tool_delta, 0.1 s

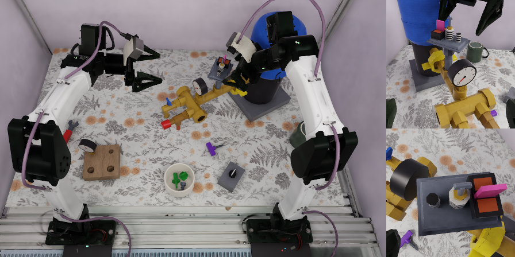R 145 654 573, -58 73 36, 45 -8 89, 92. L -80 644 564, 97 22 12, 13 -1 -99, 92. Camera 956, 3 87 49, 100 -4 0

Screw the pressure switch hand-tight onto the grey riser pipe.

R508502498506507494501 L500500500500500500501
